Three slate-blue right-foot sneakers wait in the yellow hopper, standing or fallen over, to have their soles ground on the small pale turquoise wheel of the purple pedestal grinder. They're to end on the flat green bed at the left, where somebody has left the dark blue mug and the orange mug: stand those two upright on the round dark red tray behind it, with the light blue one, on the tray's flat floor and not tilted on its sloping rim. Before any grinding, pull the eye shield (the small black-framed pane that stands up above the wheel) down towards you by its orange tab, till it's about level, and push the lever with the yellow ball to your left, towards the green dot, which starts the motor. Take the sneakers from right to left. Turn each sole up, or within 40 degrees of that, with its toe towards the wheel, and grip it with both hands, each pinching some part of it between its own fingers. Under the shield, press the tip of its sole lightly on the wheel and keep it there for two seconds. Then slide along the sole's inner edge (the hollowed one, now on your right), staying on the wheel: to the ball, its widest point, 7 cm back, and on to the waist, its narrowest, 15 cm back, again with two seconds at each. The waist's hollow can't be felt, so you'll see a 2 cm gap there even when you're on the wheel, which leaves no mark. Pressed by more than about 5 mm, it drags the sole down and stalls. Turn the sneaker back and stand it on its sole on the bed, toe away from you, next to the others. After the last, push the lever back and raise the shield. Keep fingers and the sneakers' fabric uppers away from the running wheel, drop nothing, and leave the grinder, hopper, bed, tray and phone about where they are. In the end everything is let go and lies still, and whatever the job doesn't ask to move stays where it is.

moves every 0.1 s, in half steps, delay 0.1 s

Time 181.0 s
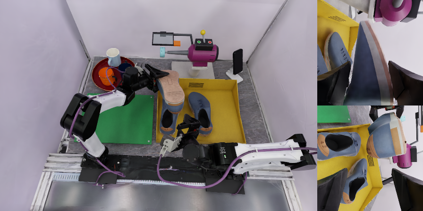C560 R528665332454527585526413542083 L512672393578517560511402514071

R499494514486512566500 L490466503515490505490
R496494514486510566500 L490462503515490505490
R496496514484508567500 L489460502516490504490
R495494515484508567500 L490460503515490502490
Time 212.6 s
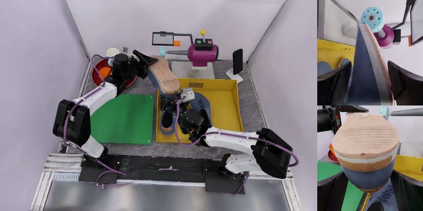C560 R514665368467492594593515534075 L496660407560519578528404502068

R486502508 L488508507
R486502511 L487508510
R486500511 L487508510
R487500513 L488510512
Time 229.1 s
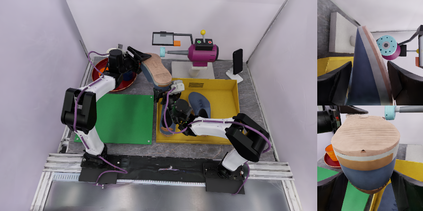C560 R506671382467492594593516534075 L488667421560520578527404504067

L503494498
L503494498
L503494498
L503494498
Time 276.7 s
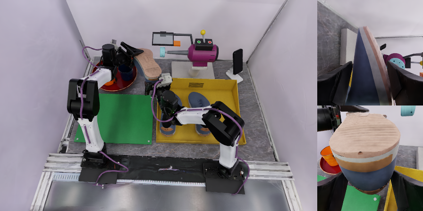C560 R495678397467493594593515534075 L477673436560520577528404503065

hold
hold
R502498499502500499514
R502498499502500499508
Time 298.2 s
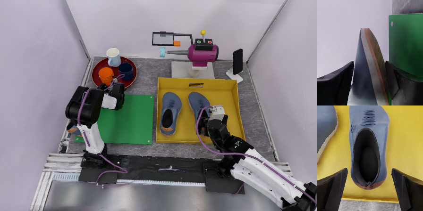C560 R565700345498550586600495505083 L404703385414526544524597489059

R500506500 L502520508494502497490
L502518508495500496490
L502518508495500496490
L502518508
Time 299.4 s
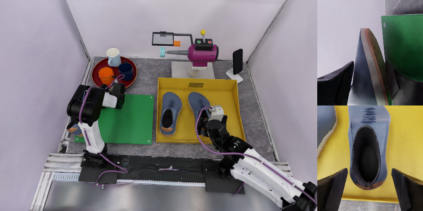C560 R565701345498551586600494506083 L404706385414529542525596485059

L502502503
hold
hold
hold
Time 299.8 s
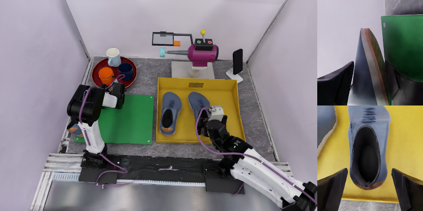C560 R565701345498551586600494506083 L404706385414529542525596485059

hold
hold
hold
hold
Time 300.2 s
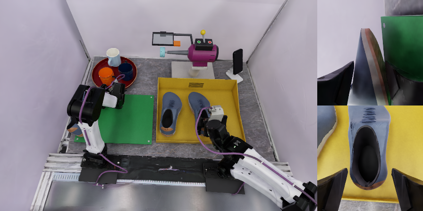C560 R565701345498551586600494506083 L404706385414529542526596485059

hold
hold
hold
hold
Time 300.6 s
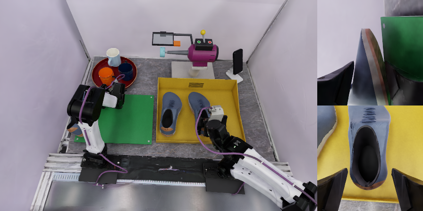C560 R565701345498551586600494506083 L404706386414529543526596486058

R501506502 L500498500500502500526
R500512504 L500496500500502500526
R499516505 L500496500500502500524
R498516508 L499496494495500503500
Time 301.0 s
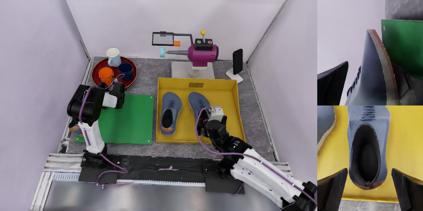C560 R566702345499552586600493506083 L404706387415529544527596489082

R497514511 L498496492491500505500
R496512514 L497496490491500505500
R496512514 L512498497488502500500
R496512514 L529500502485502495500
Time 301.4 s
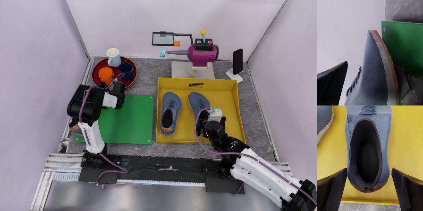C560 R566706345499552585600493505083 L404706387415529544528595490083

R497506511 L545500508483506491500
R498502508 L553500511485508490500
R497498506 L553508503482512490500
R497498506 L549512497479512492500
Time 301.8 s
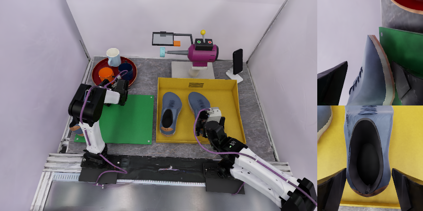C560 R566707346499552586600493505083 L410705390418534546532594489083

R498498504 L545512497479514492500
R498498504 L541510499480514493500
R498498504 L534508498483514494500
R498496504 L523506496485510498500
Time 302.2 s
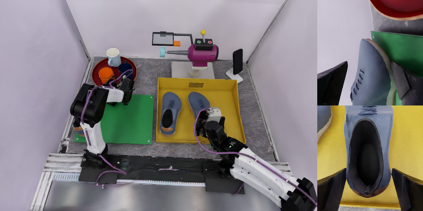C560 R565707346499551586600493505083 L417706392423540550537591482083

R498496504 L519504496486510496500
L518502499486510496500
L519500500488510495500
L522498501488512495500
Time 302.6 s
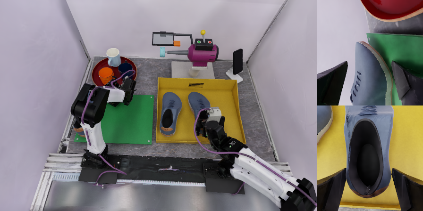C560 R565707347498551586600494506083 L419707393426544551538590478083

L522496501488512495500
L521496499487512498500
R498498501500500500460 L516496500489510497500
R498498501500500500460 L512496497490508499500
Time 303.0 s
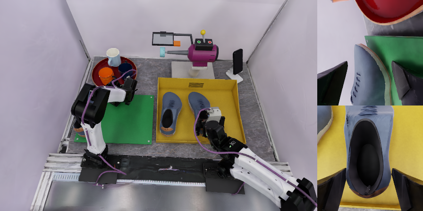C560 R565707347498551586600494506082 L422708394429546553539588475083

R498498501500500500460 L509496495490506499500
R500498500500500500460 L508494493490506499500
R500498500500500500460 L506494494491506501500
R500498500500500500460 L506494494493506500500
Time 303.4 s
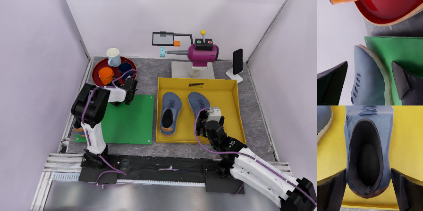C560 R565707347498551586600494506078 L422708394430548553540588474083

L504494495494504501500
L501494495494502501500
L498496497
L499496498
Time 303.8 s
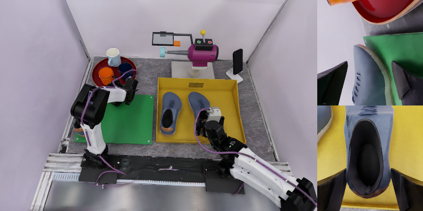C560 R565707347498551586600494506078 L423708393431550553540587470083

L498496501
L499496503
L499496503
L499496503
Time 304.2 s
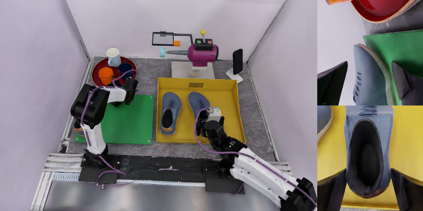C560 R565707347498551586600494506078 L423707393431550552539586469083

hold
hold
hold
hold
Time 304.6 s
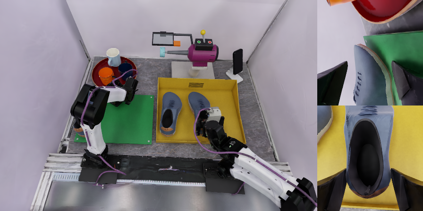C560 R565707347498551586600494506078 L423707393431550552539587469083

hold
hold
hold
hold
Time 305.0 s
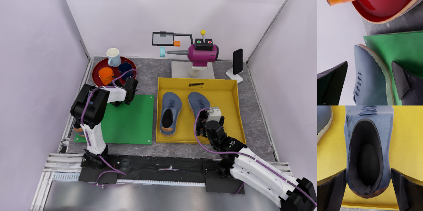C560 R565707347498551586600494506078 L423707393431550552539587469083

hold
hold
hold
hold
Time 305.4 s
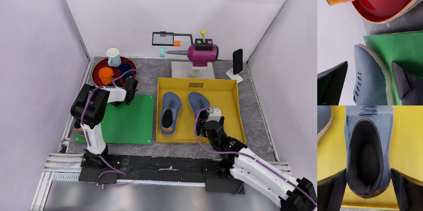C560 R565707347498551586600494506078 L423707393431550552539587469083

hold
hold
hold
hold
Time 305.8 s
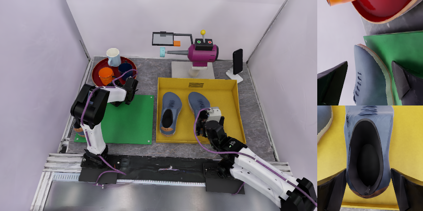C560 R565707347498551586600493506078 L423707393431550552539587469083

hold
hold
hold
hold
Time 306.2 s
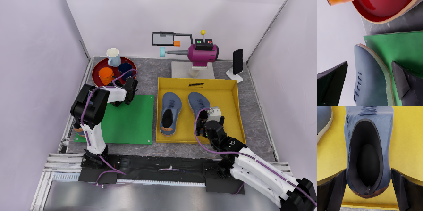C560 R565707347498552586600493506078 L423707393431550552539587469083

hold
hold
hold
hold
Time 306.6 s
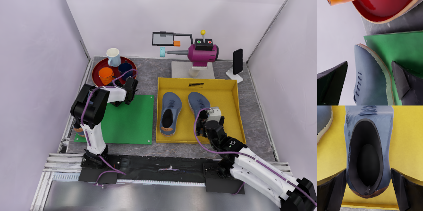C560 R565707347498552586600493506078 L423707393431550552539587469083

hold
hold
hold
hold
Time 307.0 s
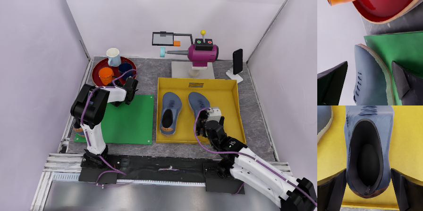C560 R565707347498552586600493506078 L423707393431550553539587470083

hold
hold
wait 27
R499488503488500500490 L503472501
R499478505477500500490 L504442502
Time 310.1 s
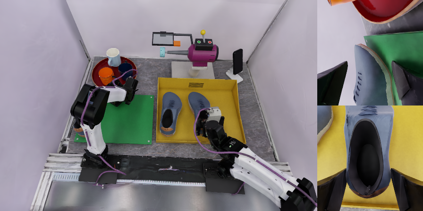C560 R565707347498552586600494506078 L423707393431550553539587470083

R499476505476500498490 L504436502
R497468506468498498490 L503420498
R498462504462498499490 L504420491493500504500
R500448504451498499490 L504416486490500506500
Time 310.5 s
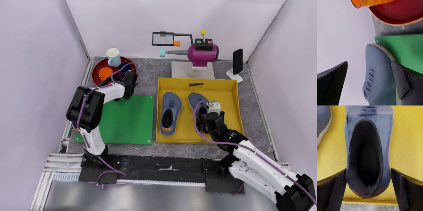C560 R565703348500562578600493506078 L424695396432548555541587474083

R499434505448496498490 L504406486490500506500
R497428502447494497490 L498436485489500504500
R499430494444492496490 L493470481487500505500
R500426488447492497490 L492504479485500506500
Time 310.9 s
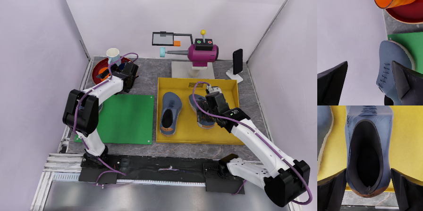C560 R565691353501579562600494506078 L426681397433548557541588476083

R502424487450494497490 L493518481485500506500
R504450479463494496490 L495516487487500505500
R505454476467494496490 L496516489489500504500
R507458473470496497490 L497516490490498503500
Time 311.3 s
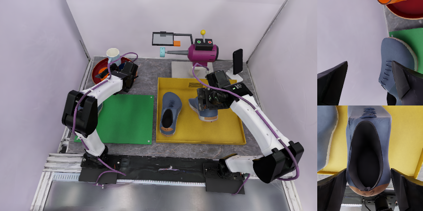C560 R564679355501589545600495508078 L425680396432548555540587473083

R506450483473496497490 L498514492493500504500
R506464487480498498490 L498512497
R506470483485498498490 L499512498
R506474483487498498490 L500512500
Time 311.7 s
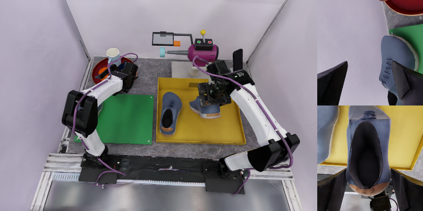C560 R564672355501593536599495509078 L425681395431549554540587471083

R506472487489498497490 L500510500
R505474492492498498490 L500506500
R505476492493498500490
R504480491492498498490
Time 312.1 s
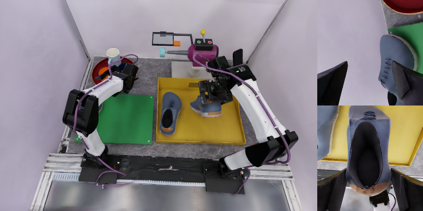C560 R564669354502595533599495510078 L425682394431549553539587469083

R504478491493498500490 L502496503
R504478491493498500490 L502496503
R504484491493498500490 L502496503
R504492491495498499490 L501496502
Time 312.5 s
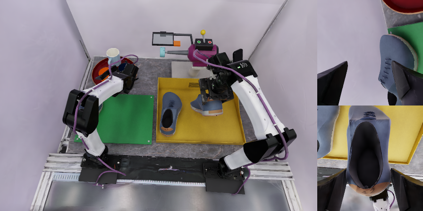C560 R564666355502595531599495510078 L425682394431549553539587469083

R503498489
R503498489
R504498491
R502498492
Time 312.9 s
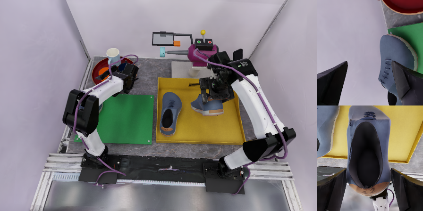C560 R564665355502595530599495510078 L425682395431549553538587470083

R503498494
R501498495
hold
hold
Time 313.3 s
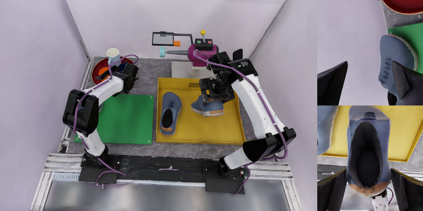C560 R565665354502596529599494511078 L425682395431549553538587470083

hold
hold
hold
hold
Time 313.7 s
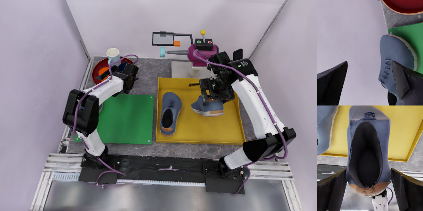C560 R565665353502596528599495511078 L425682395431549553538587470083

hold
hold
hold
hold
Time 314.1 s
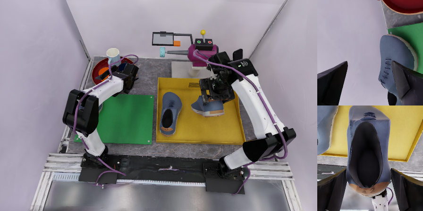C560 R565665353502596528599495511078 L425682395431549553538587470083

hold
hold
hold
hold
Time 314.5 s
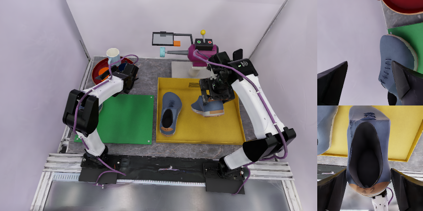C560 R565665353502596528599495511078 L425682395431549553538587470083

hold
hold
hold
hold
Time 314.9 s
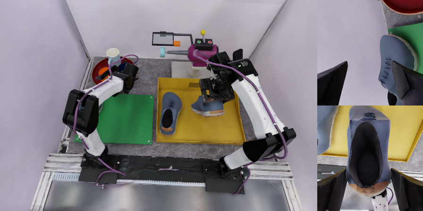C560 R565665353502596528599495511078 L425682395431549553538587470083

hold
hold
hold
hold
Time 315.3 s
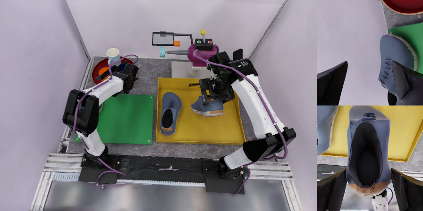C560 R565665353502596528599495511078 L425682395431549553538587470083

hold
hold
hold
hold
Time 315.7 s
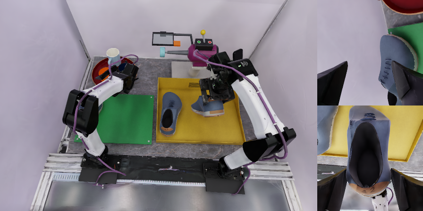C560 R565665353502596528599495511078 L425682395431549553539587470083

hold
hold
hold
R514500501498490489490 L501504497500498496500
